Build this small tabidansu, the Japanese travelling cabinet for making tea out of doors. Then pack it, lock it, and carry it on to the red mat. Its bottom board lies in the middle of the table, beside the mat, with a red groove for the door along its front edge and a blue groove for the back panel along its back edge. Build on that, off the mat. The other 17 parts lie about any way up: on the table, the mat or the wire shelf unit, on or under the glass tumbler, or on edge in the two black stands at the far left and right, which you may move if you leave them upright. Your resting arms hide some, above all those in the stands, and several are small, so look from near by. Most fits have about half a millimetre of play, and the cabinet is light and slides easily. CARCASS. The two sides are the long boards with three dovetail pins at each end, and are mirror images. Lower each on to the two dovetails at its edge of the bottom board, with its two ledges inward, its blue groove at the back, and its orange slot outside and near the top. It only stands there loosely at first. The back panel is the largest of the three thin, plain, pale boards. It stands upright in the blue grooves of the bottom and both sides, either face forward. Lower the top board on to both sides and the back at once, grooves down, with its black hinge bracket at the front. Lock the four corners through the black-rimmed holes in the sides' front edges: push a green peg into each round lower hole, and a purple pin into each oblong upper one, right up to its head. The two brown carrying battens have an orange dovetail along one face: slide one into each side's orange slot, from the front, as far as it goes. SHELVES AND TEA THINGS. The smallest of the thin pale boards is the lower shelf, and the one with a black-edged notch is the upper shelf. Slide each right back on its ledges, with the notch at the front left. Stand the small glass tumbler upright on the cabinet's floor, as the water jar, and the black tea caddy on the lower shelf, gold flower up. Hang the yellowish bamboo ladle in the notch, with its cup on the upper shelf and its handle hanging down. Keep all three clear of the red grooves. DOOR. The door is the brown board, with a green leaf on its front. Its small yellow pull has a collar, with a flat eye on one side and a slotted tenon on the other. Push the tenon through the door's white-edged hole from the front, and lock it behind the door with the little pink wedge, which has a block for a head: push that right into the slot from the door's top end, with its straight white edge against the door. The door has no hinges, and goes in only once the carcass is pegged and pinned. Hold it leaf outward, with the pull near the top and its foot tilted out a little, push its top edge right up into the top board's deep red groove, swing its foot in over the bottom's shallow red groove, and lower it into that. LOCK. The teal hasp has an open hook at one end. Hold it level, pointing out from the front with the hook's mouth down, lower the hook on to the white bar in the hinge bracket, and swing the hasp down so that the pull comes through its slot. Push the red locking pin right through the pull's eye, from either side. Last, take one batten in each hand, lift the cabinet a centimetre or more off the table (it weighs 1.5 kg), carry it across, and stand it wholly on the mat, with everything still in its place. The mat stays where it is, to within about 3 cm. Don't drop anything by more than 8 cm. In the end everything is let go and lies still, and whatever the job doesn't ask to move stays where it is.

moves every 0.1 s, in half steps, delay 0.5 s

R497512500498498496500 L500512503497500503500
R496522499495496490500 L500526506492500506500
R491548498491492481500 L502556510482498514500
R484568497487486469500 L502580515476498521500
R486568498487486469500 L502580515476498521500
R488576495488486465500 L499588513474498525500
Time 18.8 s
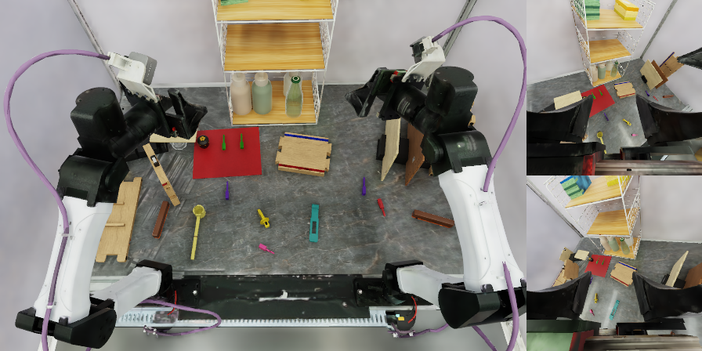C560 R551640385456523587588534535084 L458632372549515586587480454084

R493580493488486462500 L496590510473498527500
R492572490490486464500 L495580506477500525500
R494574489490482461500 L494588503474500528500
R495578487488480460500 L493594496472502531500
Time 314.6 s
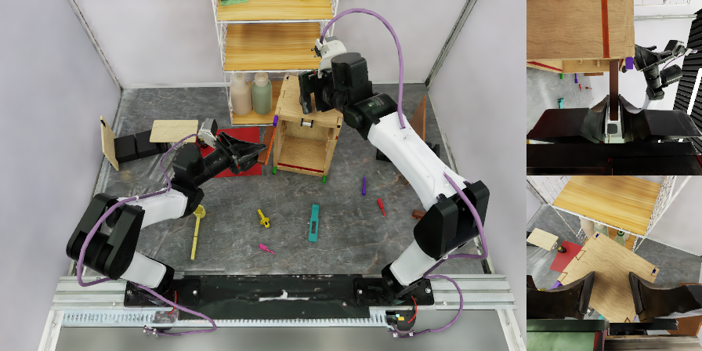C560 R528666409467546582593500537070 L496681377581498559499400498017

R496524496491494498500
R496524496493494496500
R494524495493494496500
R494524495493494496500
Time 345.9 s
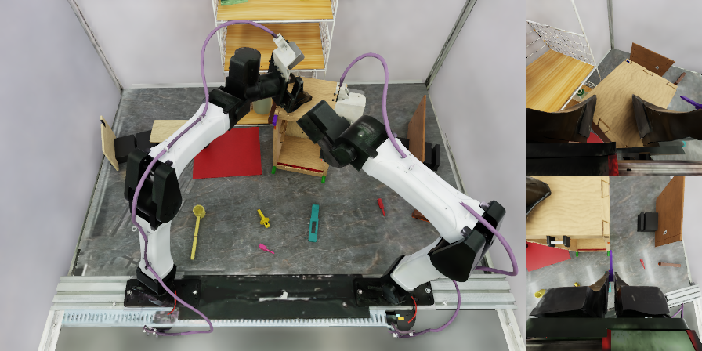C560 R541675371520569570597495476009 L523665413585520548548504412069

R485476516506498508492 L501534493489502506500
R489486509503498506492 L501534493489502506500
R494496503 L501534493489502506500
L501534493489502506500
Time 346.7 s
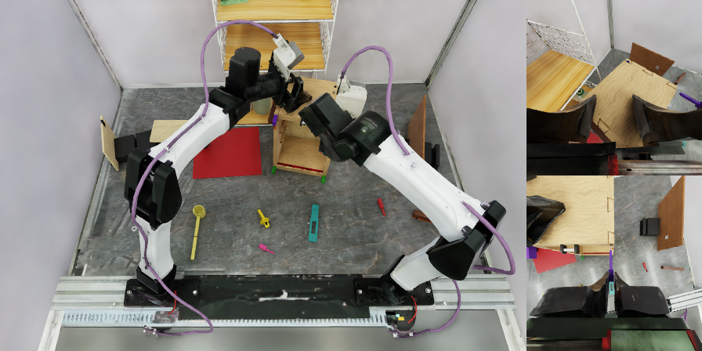C560 R540671374517567572597499477009 L523665413585520548548504412069

L501534493489502506500
L501534493489502506500
L501534493489502506500
L501534493489502506500
L501534493489502506500
R501500501 L501534493489502506500
R503500503 L501534493489502506500
R504500504 L501534493489502506500
R503502503 L501534493489502506500
R503500503499500501492 L501534493489502506500
L501534493489502506500
R500500503 L501534493489502506500
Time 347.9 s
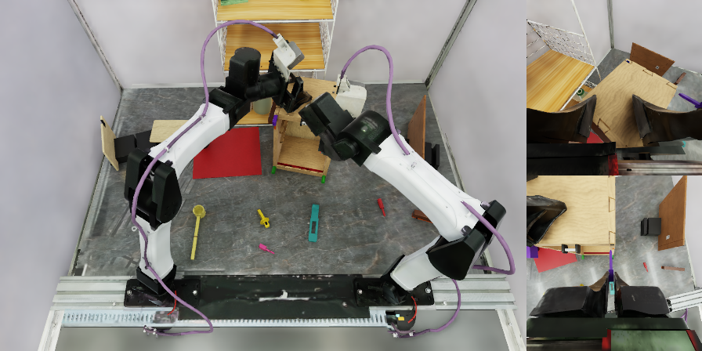C560 R539671374517567572597500477009 L523665413585520548548504412069

R500500503 L501534493489502506500
R500502503 L501534493489502506500
L501534493489502506500
R499500504 L501534493489502506500
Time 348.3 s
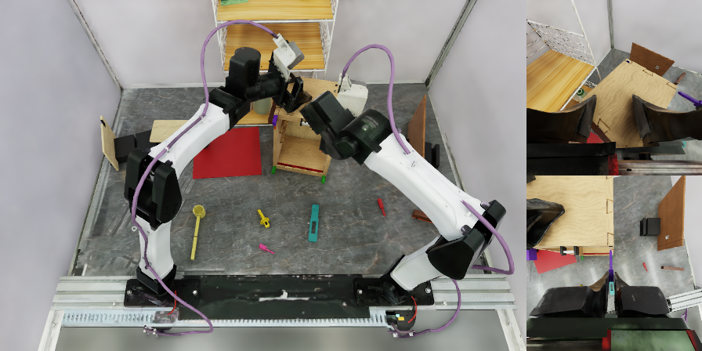C560 R540671374518567572597500476009 L523665413585520548548504412069

R497500503 L501534493489502506500
R496500504 L501534493489502506500
R496500504 L501534493489502506500
R496500504 L501534493489502506500
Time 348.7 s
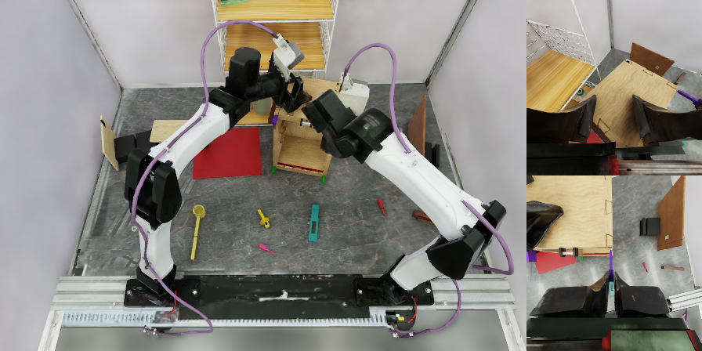C560 R541671375518568571597500476009 L523665413585520548548504412069

R497498506 L501532493489502506500
R497498506 L501534493489502506500
R497498506 L501534493489502506500
R496498504 L501534493489502506500
R496498504 L501534493489502506500
R496498504 L501534493489502506500
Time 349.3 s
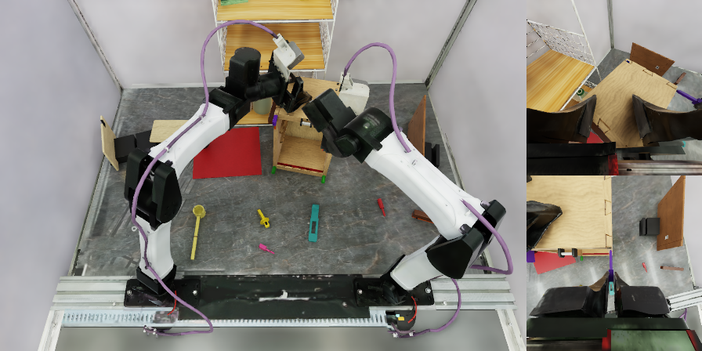C560 R541671375518568571597499476009 L523665413585520548548504412069

R496498507 L501532493489502506500
R496498507 L501534493489502506500
R497498506 L501534493489502506500
L501534493489502506500
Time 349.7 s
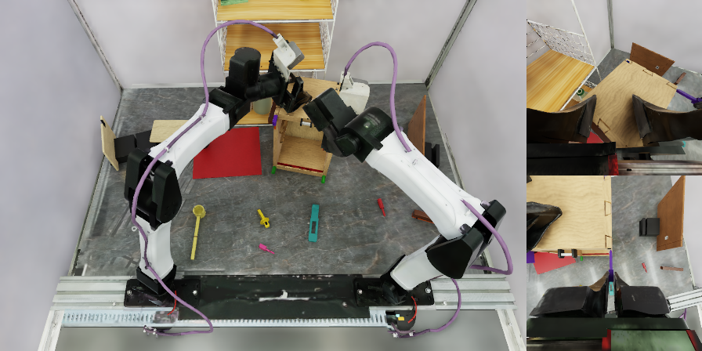C560 R541671375518568571597499476009 L523665413585520548548504412069

L501534493489502506500
R500500503 L501534493489502506500
L501534493489502506500
L501534493489502506500
R500500503 L501534493489502506500
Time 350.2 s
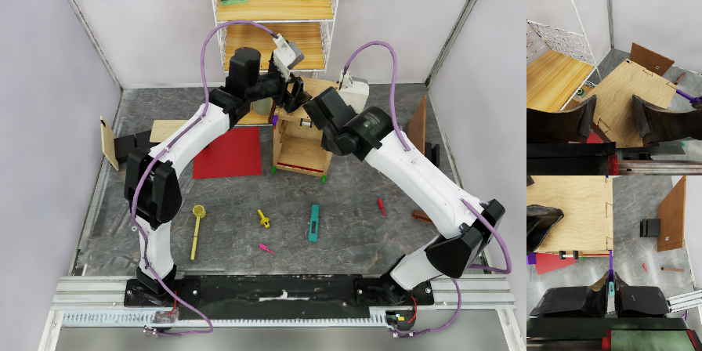C560 R541671376517568571597500477009 L523665413585520548548504412069

L502534491489502506500
L502534491489502506500
R500500503 L501532493489502506500
L501534493489502506500
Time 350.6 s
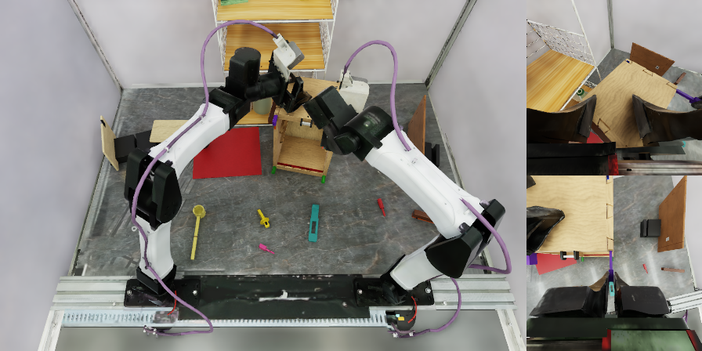C560 R541671376517568572597500477009 L523665413585520548548504412069

R500500503 L501534493489502506500
R502498504 L501534493489502506500
L501534493489502506500
L501534493489502506500
L501534493489502506500
L501534493489502506500
L501534493489502506500
L501534493489502506500
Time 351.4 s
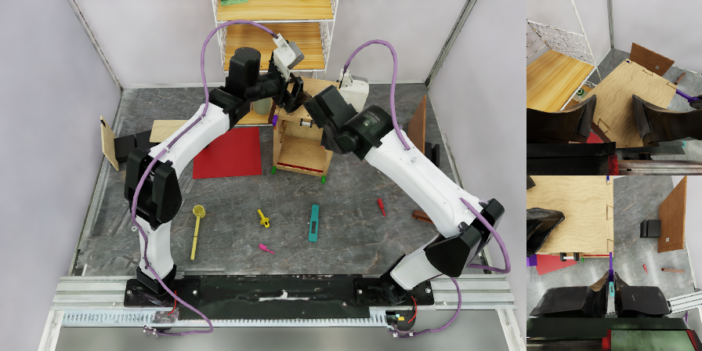C560 R541671377517568571597500477009 L523665413585520548548504412069

L502532491489502506500
L501534493489502506500
L501534493489502506500
L501532493489502506500
L501534493489502506500
L501534493489502506500
L501534493489502506500
L501534493489502506500
L501532493489502506500
L502532491489502506500
R502498507 L502534491489502506500
R503498511 L501534493489502506500
R505498518 L501534493489502506500
R507498525 L502534491489502506500
R507498528 L502532491489502506500
R507498531 L501534493489502506500
R505500524 L501534493489502506500
R505498521 L501532493489502506500
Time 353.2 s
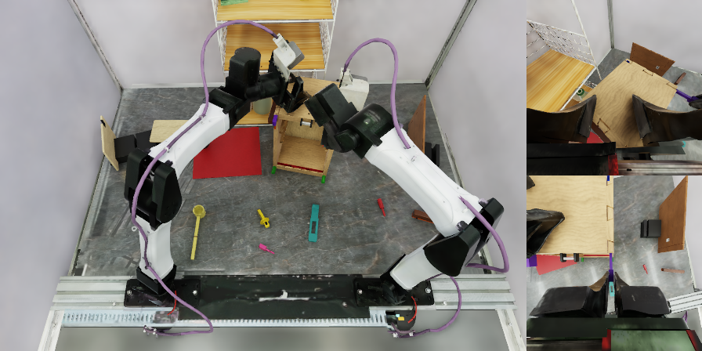C560 R541671378517569571597500477009 L523665413585520548548504413069

R505498521 L501532493489502506500
R504498520 L501534493489502506500
R505498524 L501534493489502506500
R507498525 L502532491489502506500
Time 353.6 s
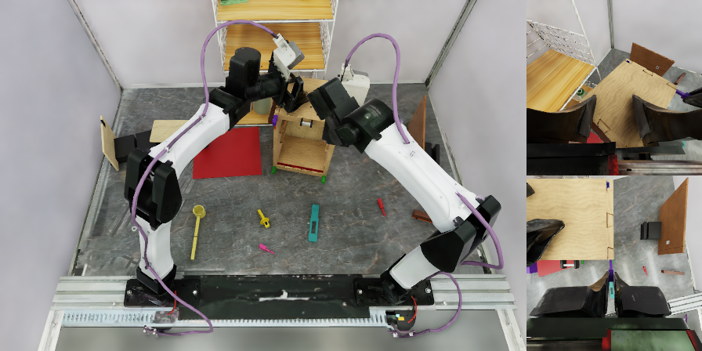C560 R542671381517569571597500477009 L523665413585520548548504413069

R505498524 L502534491489502506500
R505500521506504500492 L502534491489504506500
R505500521506504500492 L502534491489504506500
R505500521506504500492 L504534490489504506500
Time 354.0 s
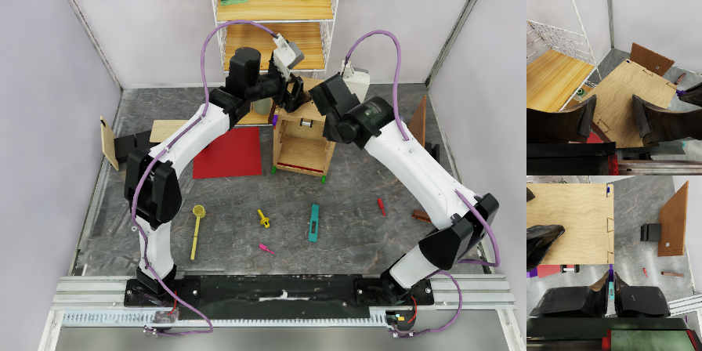C560 R542671383516569570597500478009 L523665413585520548549504413069

R504500520506504500492 L504534490489504506500
R504500520506504500492 L504534490489504506500
R504500520506506500492 L504534490489504506500
R504500520506506500492 L502534489489504506500
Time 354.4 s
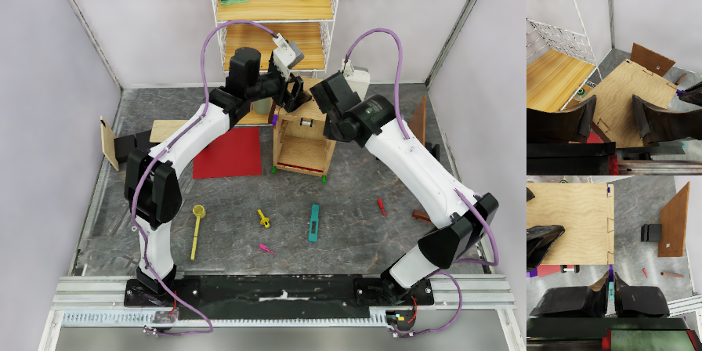C560 R542671383515570570598500479009 L523665414585520549549504413069

R504500517506504500492 L502534489489504506500
R500498503 L502534491489504506500
L502532491489504506500
L502532491489504506500
L500532492489504506500
R499498499501500499515 L501532493489504506500
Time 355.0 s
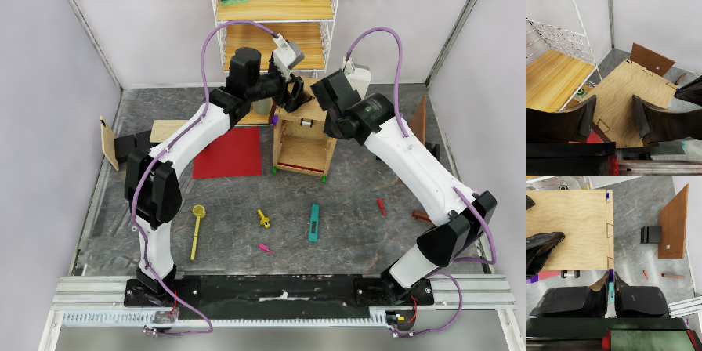C560 R543671386517569571597501477009 L523665413585520549549504413069

R499498499503500500515 L502532491489504506500
R499498499501500501514 L501532490489504506500
R497504494 L501532493490504505500
R495504493 L501532493490504505500
R495504493 L501532493490504505500
R495504493 L501532493490504505500
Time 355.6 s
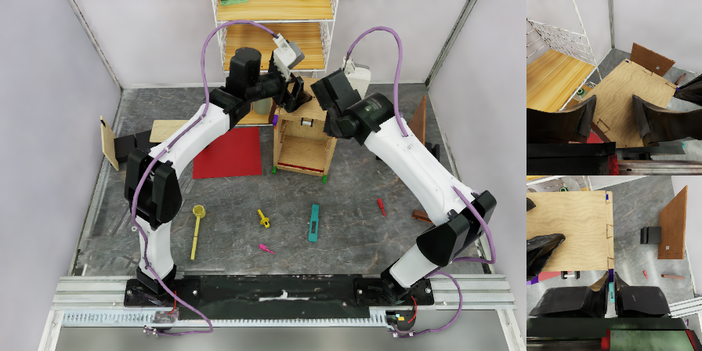C560 R543671386518567572597500476021 L523665413585520549549503413069

R495502493 L501532493490504505500
R495500490 L501532493490504505500
R494494483 L501532493490504505500
R493488478 L501532493490504505500
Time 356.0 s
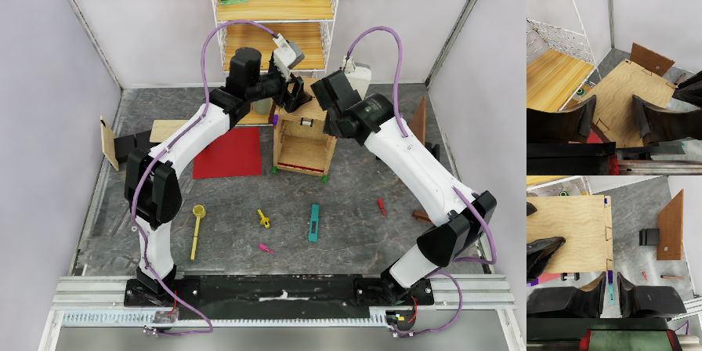C560 R544671386518567572597500476022 L523665413585520549549503413069

R493478469 L501532493490504505500
R494468459 L500532494490504505500
R499462450 L500532494490504505500
R506464446493502496500 L500532494490504505500
R507472447491500495500 L500532494490504505500
R513478450490502493500 L500532494490504505500
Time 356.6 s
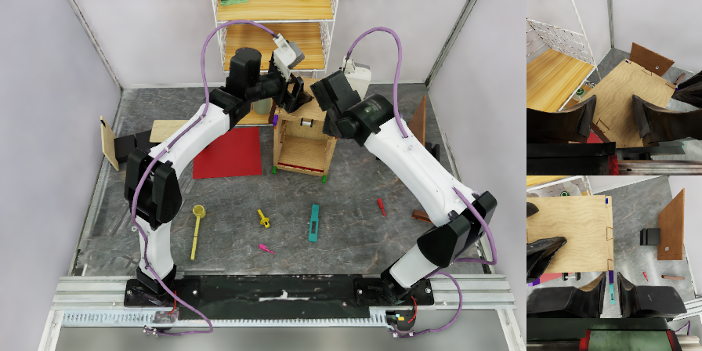C560 R542670386517567573597502476023 L523665413585520548549503413069

R522492458488502489500 L500532494490504505500
R524498465488502489500 L500532494490504505500
R523502469488502489500 L500532494490504505500
R523502472490500491500 L500532494490504505500
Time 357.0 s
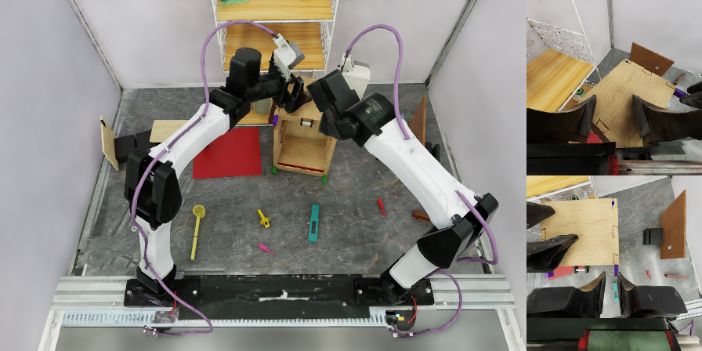C560 R539665383514565575597506477023 L523665413585520548549503413069

R521502473490500491500 L500532494490504505500
R521502473490500491500 L500532494490504505500
R520500475490500491500 L500532494492504506500
R517502478491500492500 L500532494490504505500
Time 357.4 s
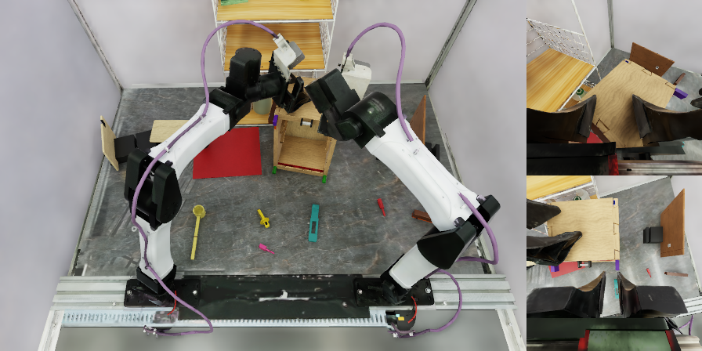C560 R539663381515565574597506476023 L523665413585520548549503413069

R513506482493500493500 L500532494490504505500
R509510487494500495500 L500532494490504505500
R505508491 L500532494490504505500
R503504497 L500532494490504505500
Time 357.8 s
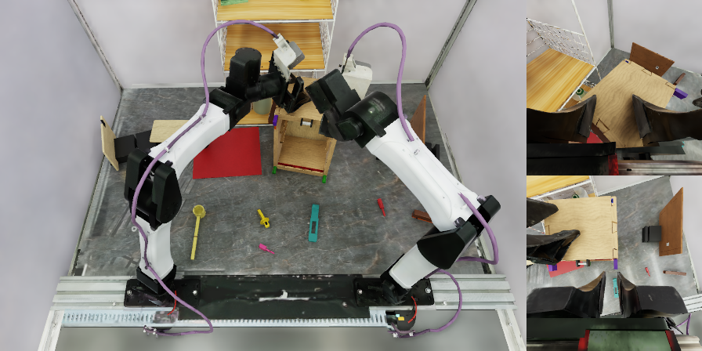C560 R540663380515566573597504476023 L523665413585520548549503413069

L500532494490504505500
L500532494490504505500
L500532494490504505500
R511504499500506500517 L500532494490504505500
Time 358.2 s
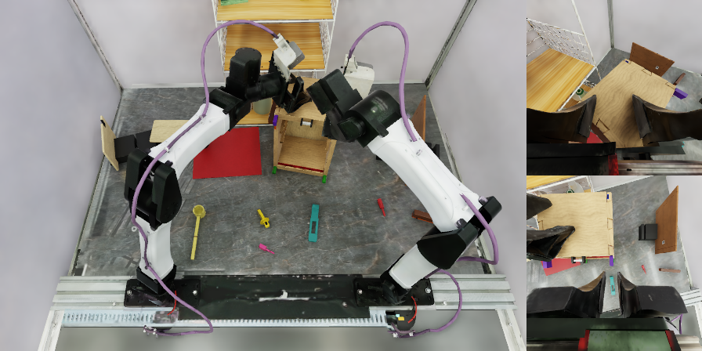C560 R541663378517568571597501476023 L523665413585520548549503413069

R523506499501510501517 L500532494490504505500
R552510499501526501512 L500532494490504505500
R578514498502536504500 L500532494490504505500
R568510502502534504500 L500532494490504505500
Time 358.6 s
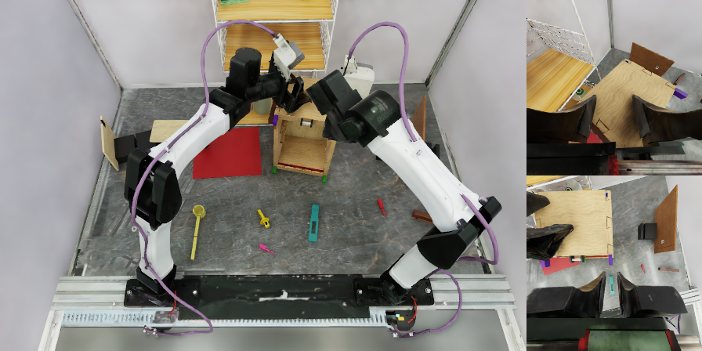C560 R542663378517568571597501476023 L523665413585520548549503413069

R574516499502538504500 L500532494490504505500
R575520498500540503500 L500532494490504505500
R565526497499536501500 L500532494490504505500
R576530496499540501500 L500532494490504505500
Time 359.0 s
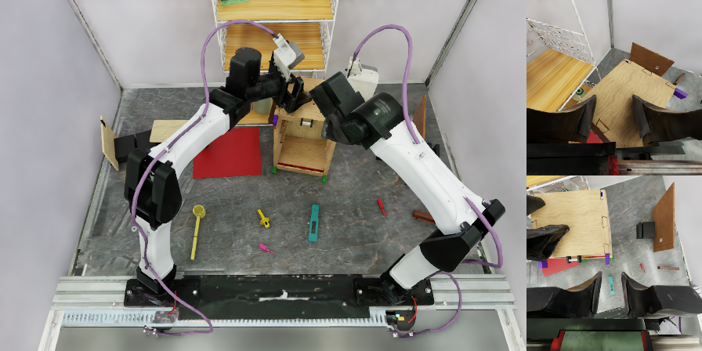C560 R546664377522567571595502469039 L523665413585520548549503413069

R576536493499544501500 L500532494490504505500
R565532494499536501500 L500532494490504505500
R570540494499540501500 L500532494490504505500
R569548492499542501500 L500532494490504505500
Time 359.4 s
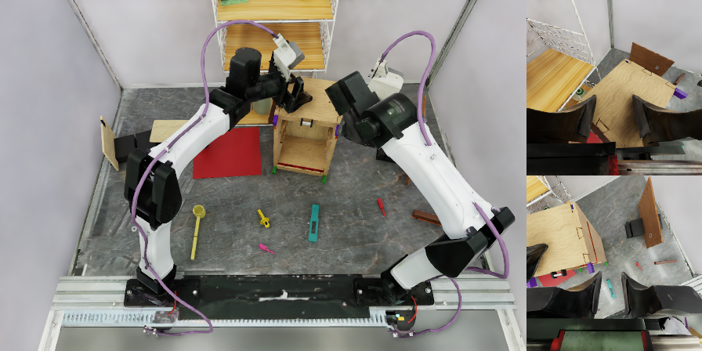C560 R557665377533567566587505451039 L523665413585520548549503413069

R561544493497536500500 L500532494490504505500
R561548496499540499500 L500532494490504505500
R559554494499540499500 L500532494490504505500
R555556493499538499500 L500532494490504505500
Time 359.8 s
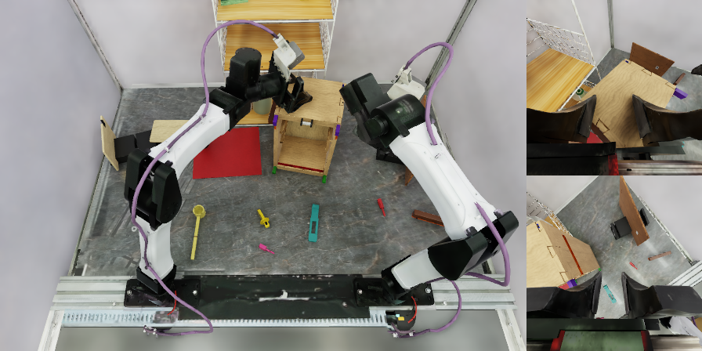C560 R567669376544568559577506436039 L523665413585520548549503413069

R558562493499540499500 L500532494490504505500
R555564493499542499500 L500532494490504505500
R554562495499538499500 L500532494490504505500
R555570490497540497500 L500532494490504505500
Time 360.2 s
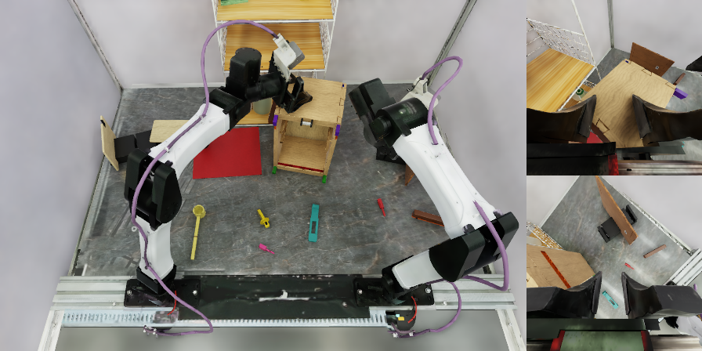C560 R576676374554569549563506423039 L523665413585520548549503413069

R553576489496540496500 L500532494490504505500
R549574488496538496500 L500532494490504505500
R550576483494540497500 L500532494490504505500
R553576478496542496500 L500532494490504505500
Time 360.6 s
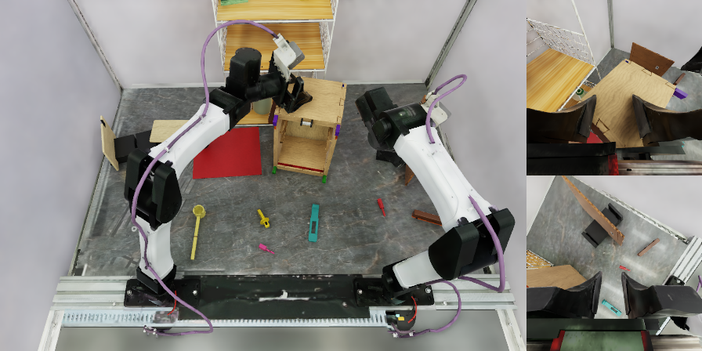C560 R584684372562569537547504412039 L523665413585520548549503413069

R550570478496540496500 L500532494490504505500
R552572469496542496500 L500532494490504505500
R551572465496544496500 L500532494492504506500
R546564464496538496500 L500532494492504506500
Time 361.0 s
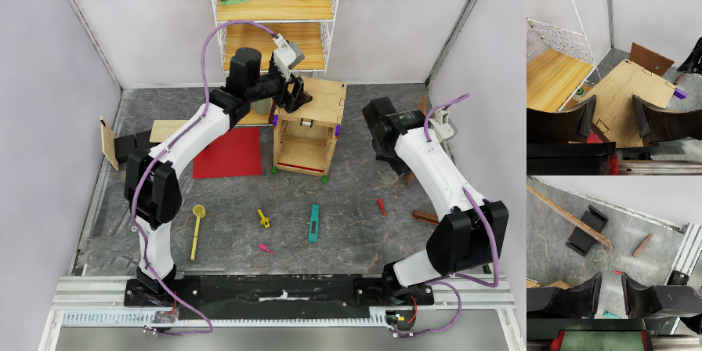C560 R591694369568570523530502405039 L523665413585520548549503413069

R546564458494540495500 L500532494490504505500
R543562455494540495500 L500532494490504505500
R540556456494538495500 L500532494490504505500
R536550457494534495500 L500532494490504505500
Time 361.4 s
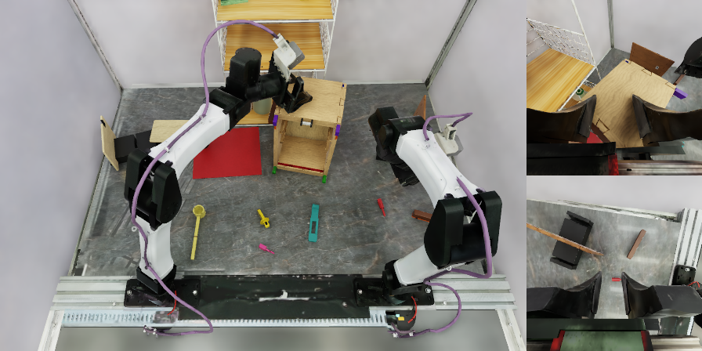C560 R598704365571570509510502401039 L523665413585520548549503413069

R529540462494530495500 L500532494490504505500
R527536465494526495500 L500532494490504505500
R524534465493522496500 L500532494490504505500
R520530466490518496500 L500532494492504506500
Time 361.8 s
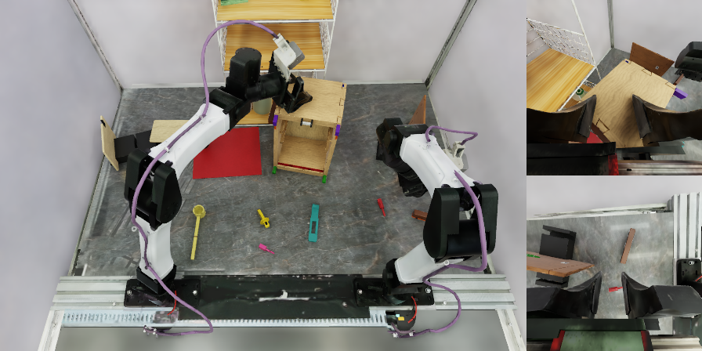C560 R604712359572569494491501400039 L523665413585520548549503413069

R518526471490516496500 L500532494492504506500
R516524474490514496500 L500532494490504505500
R516524471489514498500 L500532494490504505500
R515524468489512498500 L500532494490504505500
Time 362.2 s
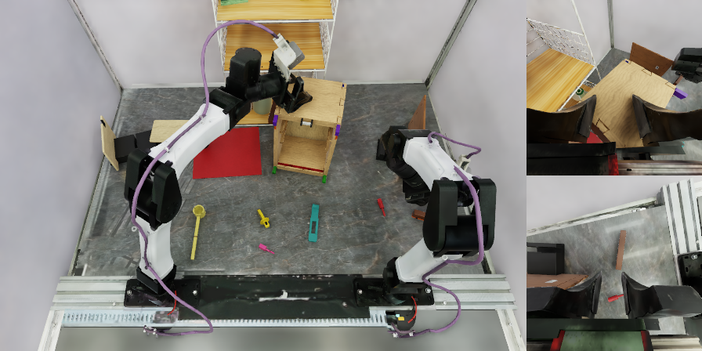C560 R607716355572568486478503403039 L523665413585520548549503413069

R514522470489512498500 L500532494490504505500
R510518474489508498500 L500532494490504505500
R508514480489506501500 L500532494490504505500
R506514481487502499500 L500532494490504505500
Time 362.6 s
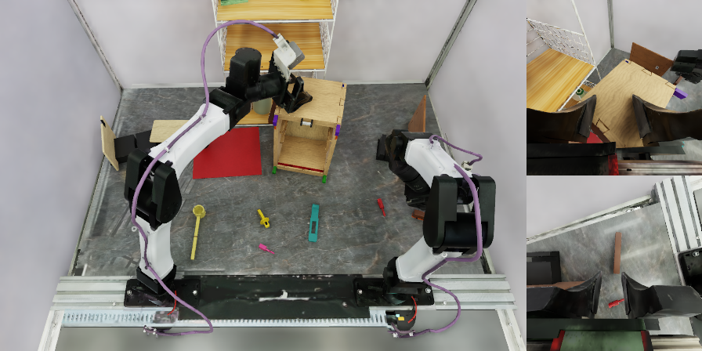C560 R609718354571568481471504404039 L523665413585520548549503413069

R506514481487502499500 L500532494490504505500
R506514481487502499500 L500532494490504505500
R505510483489502501500 L500532494490504505500
R504504487493502499500 L500532494490504505500
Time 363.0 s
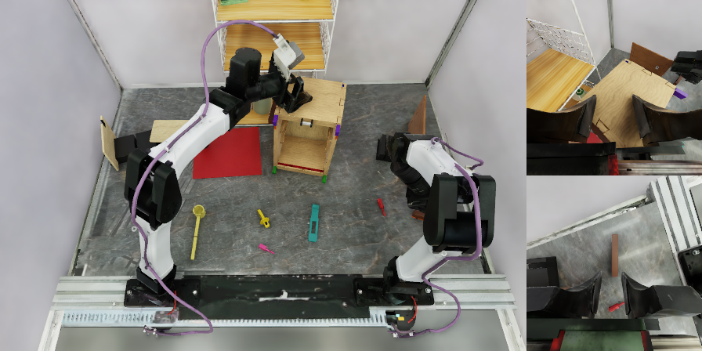C560 R610719352571567479468504405039 L523665413585520548549503413069

R502500491 L500532494492504506500
R501498493 L500532494490504505500
R500500492 L500532494490504505500
R500498494 L500532494490504505500
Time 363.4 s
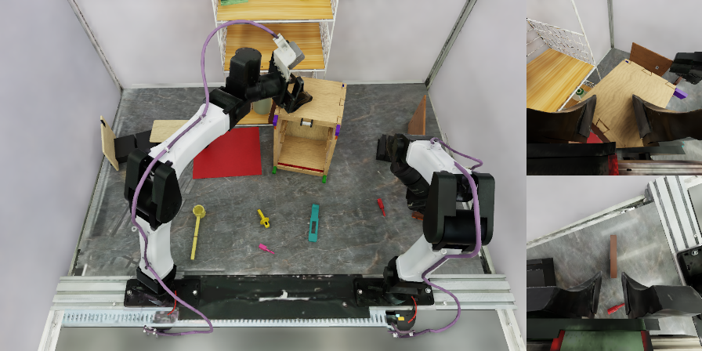C560 R610721351570567476467501406039 L523665413585520548549503413069

R498500496 L500532494490504505500
L500532494490504505500
L500532494492504506500
L500532494492504506500
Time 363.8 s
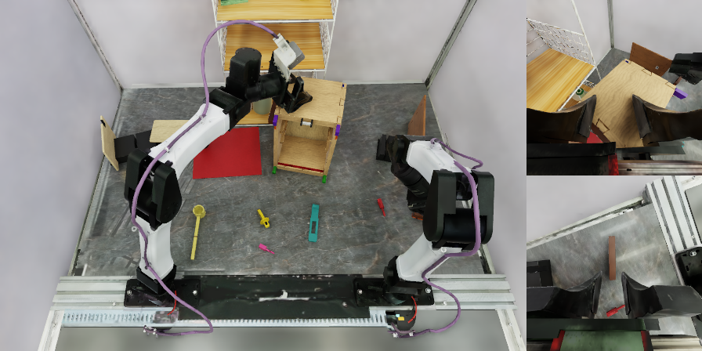C560 R611721350571566475466500406039 L523665413585520548549503413069

L500532494490504505500
R501504501 L500532494490504505500
R501510501 L500532494490504505500
R504524501 L500532494490504505500
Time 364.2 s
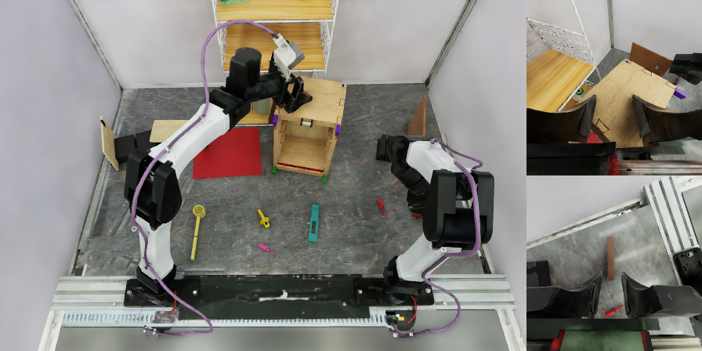C560 R611721350571566474466499406039 L523665413585520548549503413069

R507536504 L500532494492504506500
R510540507 L500532494490504505500
R511538512506498500500 L500532494490504505500
R511530515507498501500 L500532494492504506500
R509526517507496501500 L500532494490504505500
R509522517507496501500 L500532494490504505500
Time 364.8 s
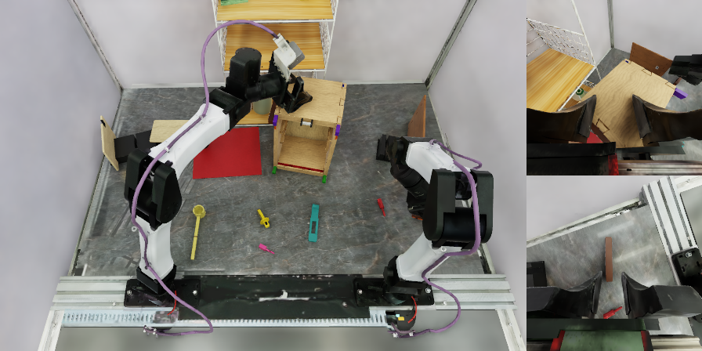C560 R611723348571565473466497406039 L523665413585520548549503413069

R508522515506496500500 L500532494490504505500
R506520514 L500532494492504506500
R506520514 L500532494492504506500
R508516512 L500532494490504505500
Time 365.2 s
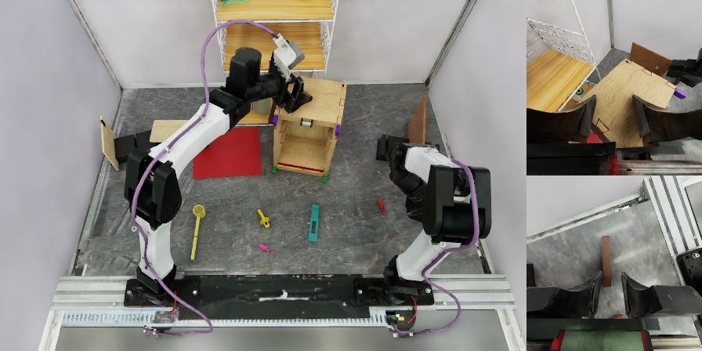C560 R612728348570565472465497406039 L523665413585520548549503413069

R506512514 L500532494490504505500
R505508513 L500532494490504505500
R503504511 L500532494490504505500
R503502511 L500532494492504506500
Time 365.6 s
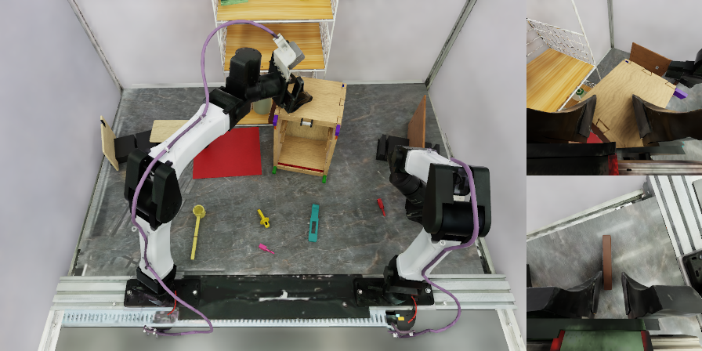C560 R612731348571565473466498406039 L523665413585520548549503413069

R503502508 L500532494490504505500
R503502511 L500532494490504505500
R503502508 L500532494492504506500
R502500507 L500532494490504505500
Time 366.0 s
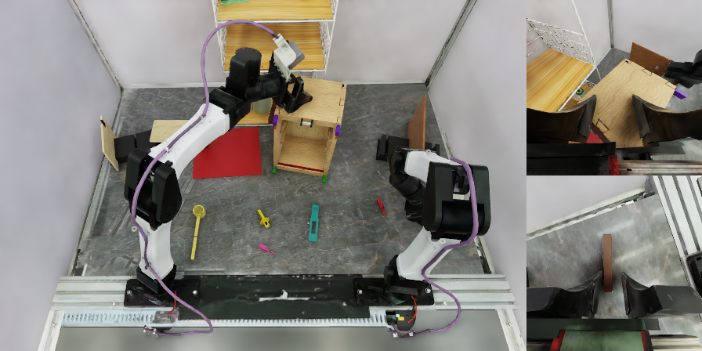C560 R613732348571566473466498406039 L523665413585520548549503413069

L500532494490504505500
L500532494490504505500
L500532494492504506500
L500532494492504506500
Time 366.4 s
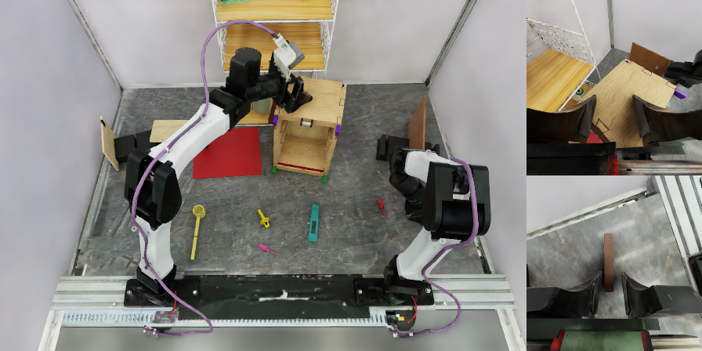C560 R613732349571566474467499406039 L523665413585520548549503413069

L500532494490504505500
R500500500500502500460 L500532494490504505500
R500500500500500500460 L500532494490504505500
R500500500500500500475 L500532494492504506500
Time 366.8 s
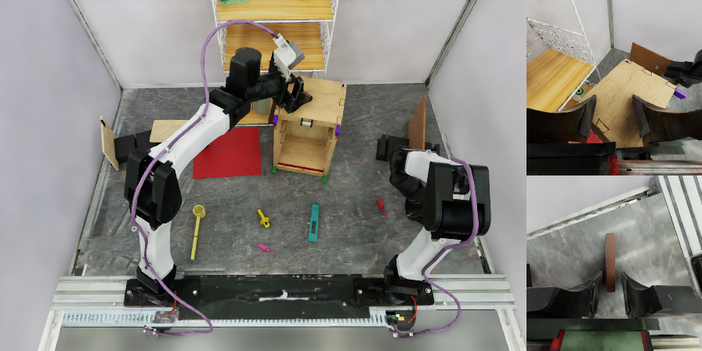C560 R613732349571566475467499406039 L523665413585520548549503413069

R500500500500500500484 L500532494492504506500
R500500500500500500484 L500532494490504505500
R500500500500500500484 L500532494490504505500
L500532494490504505500
L500532494490504505500
